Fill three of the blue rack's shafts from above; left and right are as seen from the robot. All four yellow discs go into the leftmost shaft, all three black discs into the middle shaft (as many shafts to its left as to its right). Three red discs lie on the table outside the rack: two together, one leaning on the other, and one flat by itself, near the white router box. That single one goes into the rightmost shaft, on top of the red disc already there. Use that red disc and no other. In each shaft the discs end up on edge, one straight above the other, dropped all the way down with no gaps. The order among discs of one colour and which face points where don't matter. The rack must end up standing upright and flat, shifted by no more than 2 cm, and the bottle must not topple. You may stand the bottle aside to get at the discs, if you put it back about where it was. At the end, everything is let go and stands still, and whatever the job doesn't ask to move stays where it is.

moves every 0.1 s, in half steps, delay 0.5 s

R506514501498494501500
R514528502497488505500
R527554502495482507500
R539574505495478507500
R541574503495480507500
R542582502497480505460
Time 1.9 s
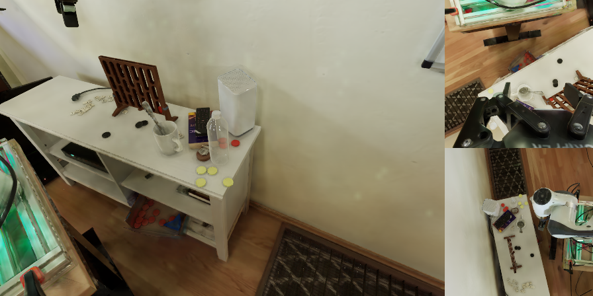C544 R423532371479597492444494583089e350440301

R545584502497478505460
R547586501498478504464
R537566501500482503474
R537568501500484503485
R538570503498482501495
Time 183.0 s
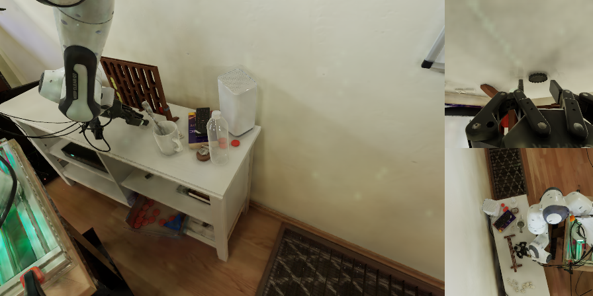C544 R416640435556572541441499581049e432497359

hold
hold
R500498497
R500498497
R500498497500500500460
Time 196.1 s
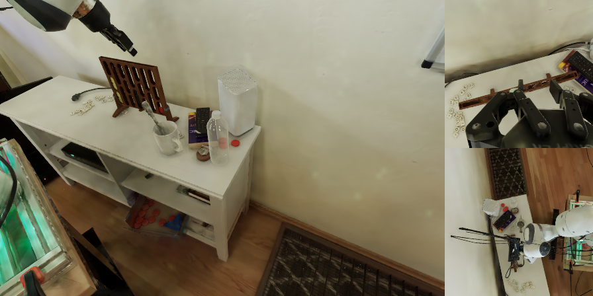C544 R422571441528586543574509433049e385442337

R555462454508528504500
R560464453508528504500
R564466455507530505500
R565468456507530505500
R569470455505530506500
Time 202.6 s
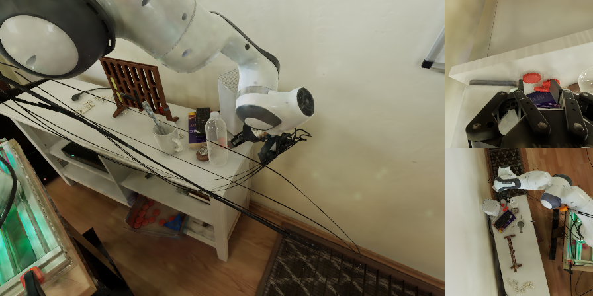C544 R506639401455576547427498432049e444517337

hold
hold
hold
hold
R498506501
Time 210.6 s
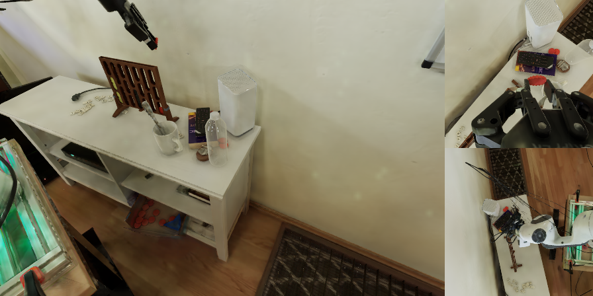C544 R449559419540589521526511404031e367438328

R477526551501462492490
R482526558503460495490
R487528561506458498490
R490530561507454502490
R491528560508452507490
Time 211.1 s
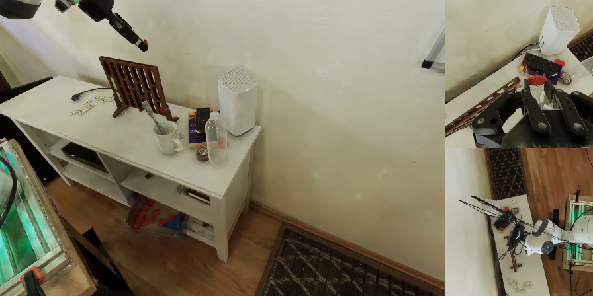C544 R439562423549583527550498414031e366438331

R492524557509452511490
R493518549511452517490
R493514543515452522490
R494510538513468520490
R494508538511484517490e579530491
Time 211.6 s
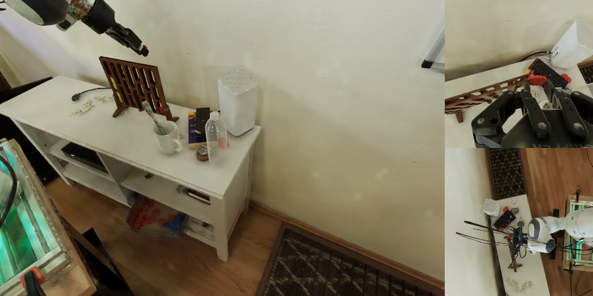C544 R437568428546580538573490433031e378440333

R488506540511494514490
R481504538510496510490
R486502531508498507490
R494498528508502504490e520510500
R498492527508504504490
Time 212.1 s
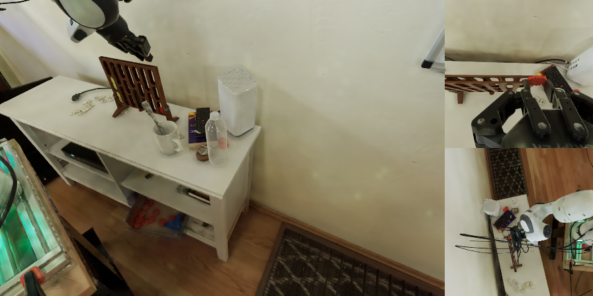C544 R437573430530582550590494456031e395444333

R499488528508504504490
R499484528508504504490
R499484528507504502490
R498484527507504502490
R496486524507504502490
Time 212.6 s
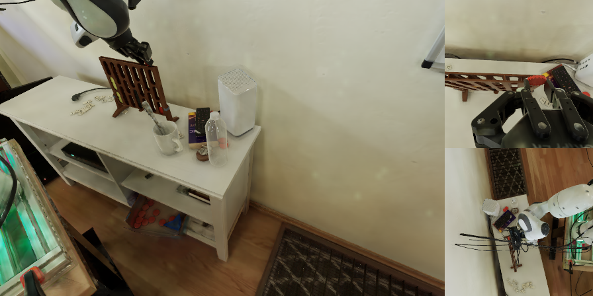C544 R436577431525582552591498460031e402447332

R495490517
R497496510
hold
R503502495
R503502495
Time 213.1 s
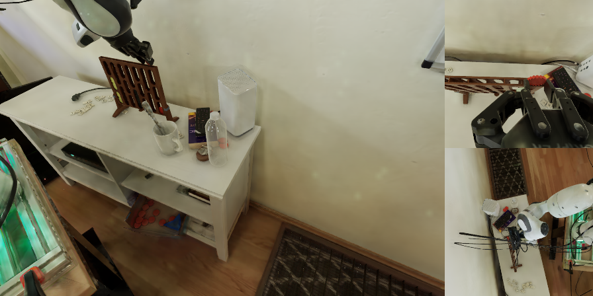C544 R436576433525581553591499459031e403447332

R502500496
hold
hold
hold
hold
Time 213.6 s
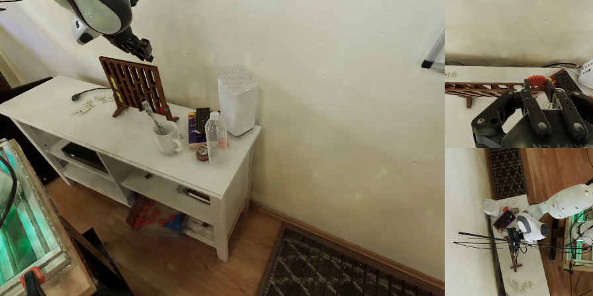C544 R435575435525580554591501458031e403448332

hold
hold
R501506494
R499512493
R499514493
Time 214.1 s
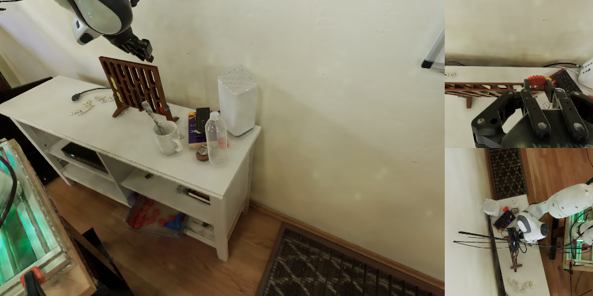C544 R436575435525580554591501458031e403448332

R498514494
R496512495
R495510497
R496508495
R498506497
R498504497
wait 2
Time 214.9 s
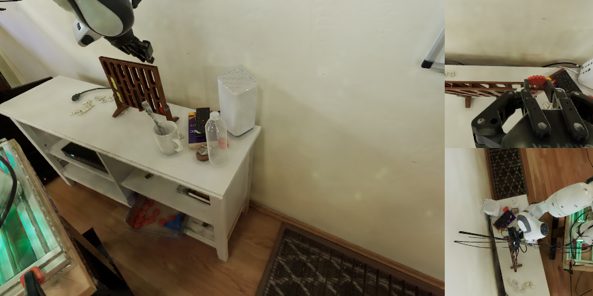C544 R436576435525580554591501458031e404448332

hold
hold
R500502500
R500506500
R500510500
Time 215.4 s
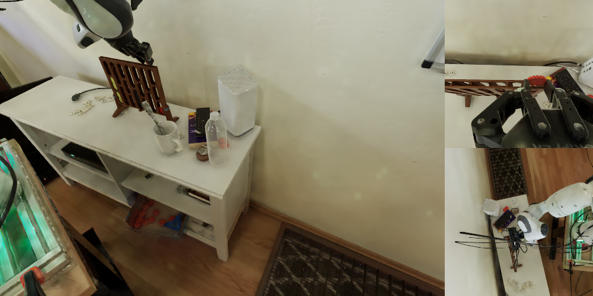C544 R435577434525580554591500458031e405448331

R500512500
R500514500
R498514501
R498514501
R499516498
R497512500
R497508500
R497506500
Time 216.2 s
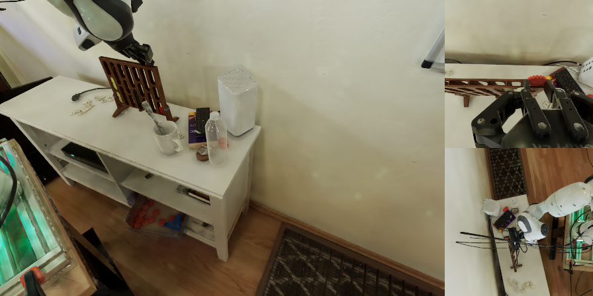C544 R436579434525580554591500458031e406449331

R497506500
R497506500
R497506500
R497506500
R497506500
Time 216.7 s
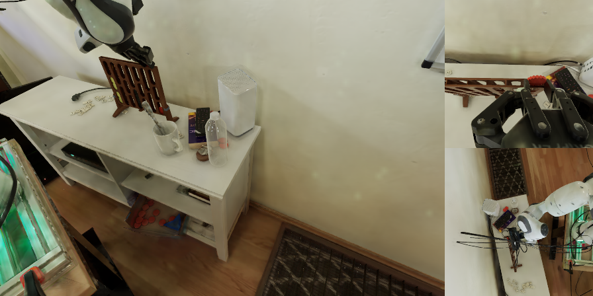C544 R436580434525580554591500458031e407450331

R497506500498500501518
R497506500498500501518
R497506500498500501518
R500504500498500501511
hold
R504498502
R504498502
R504498502
R504496502
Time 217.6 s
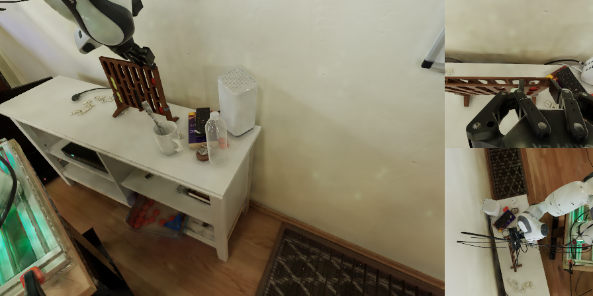C544 R435581434524581554591501458048e408450331

R504496502
R503496500
R503496500
R504478499
R503458498
R488434481497496500500
R473414463494490499500
R457424445492486499500
R446448428486482498500
R438478419483482498500
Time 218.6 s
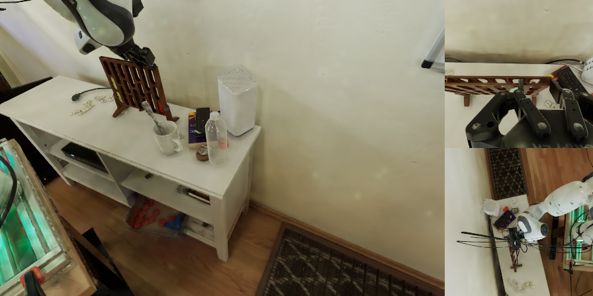C544 R435581434524581554591501458049e407450331

R454494432484486500500
R460504440486490498500
R468508449487490500500
R467510455490490500500
R471510460490492500500
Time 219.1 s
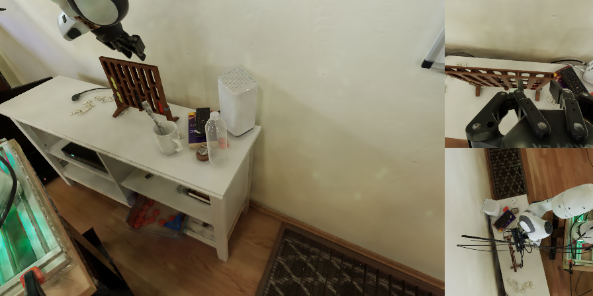C544 R428571430518582554594503466049e398445329

R476506466490492500500
R481504469490492500500
R485504474492492499500
R486502476492494499500
R486502476492494499500
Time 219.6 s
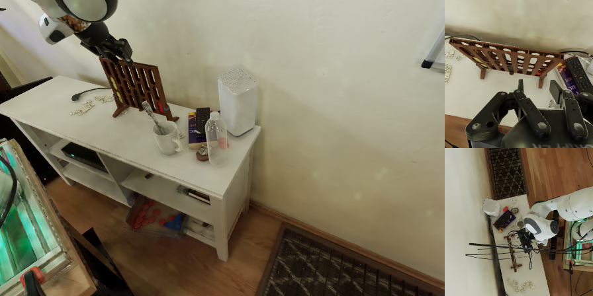C544 R420573421514585551596501472049e393442326

R487502474492494499500
R493502478492494499500
R495500481493496498500
R498498484494496499500
R499496486494496499500
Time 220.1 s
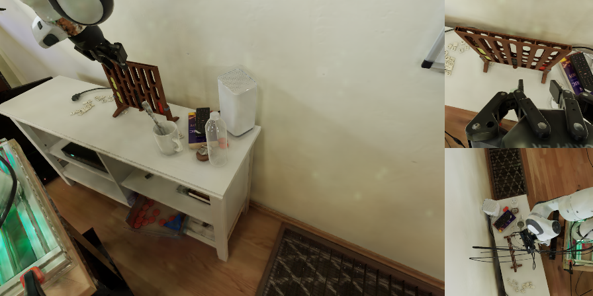C544 R417574418511586550597501475049e393442325

R500496487494498499500
R500496487494498499500
R503496490
R502498493
R503498498
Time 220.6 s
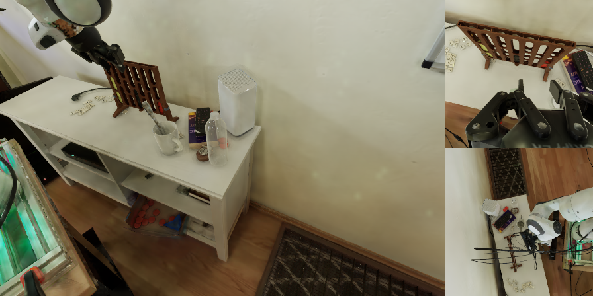C544 R415575417511586549597501477049e392442325

hold
R502496503
R501496504
R501496504
R501496504
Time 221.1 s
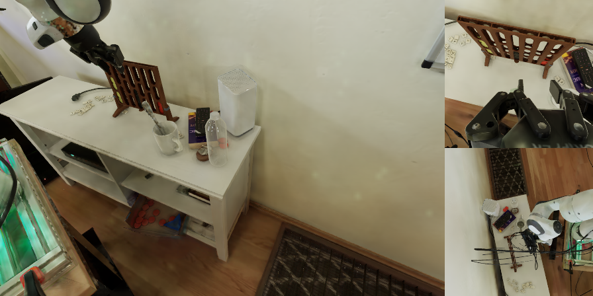C544 R415575415510588547597501478049e391441326

R501498504
hold
hold
hold
hold
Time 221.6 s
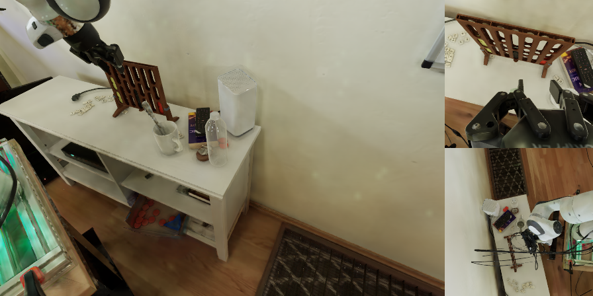C544 R415575415511588546597500478049e390441326

hold
hold
hold
hold
hold
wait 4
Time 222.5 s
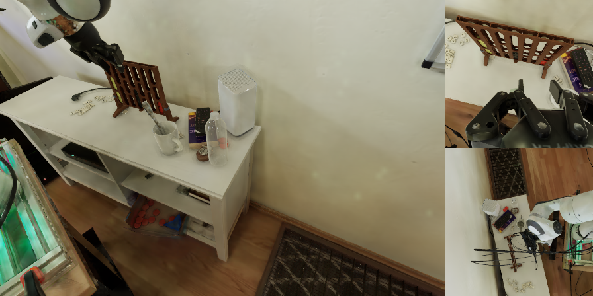C544 R416575415511588547597500477049e390441326

hold
hold
hold
hold
hold
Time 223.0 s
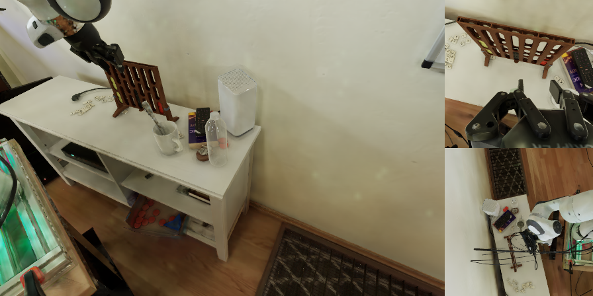C544 R415575415510588547597501477049e390441326

done
